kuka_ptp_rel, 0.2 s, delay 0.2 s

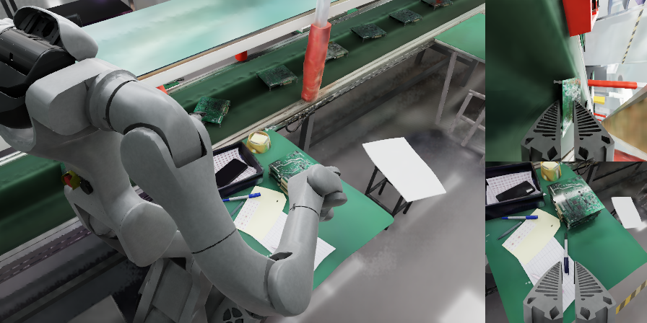R joints -106 -47 2 -118 -5 -58 49, 381 -344 87, 30 18 -94, 66 -75 6, 29. L joints 72 -9 -7 -40 -91 -16 -14, 651 284 25, 86 28 -44, 41 15 90, 30. Camera -266 -536 1046, 57 38 -73, 56 -83 0

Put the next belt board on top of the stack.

R: GRIP(29.7)
L: PTP_REL {A1 1.64, A2 -0.07, A3 0.50, A4 -3.50, A5 0.31, A6 -0.12, A7 0.47}
L: GRIP(32.2)
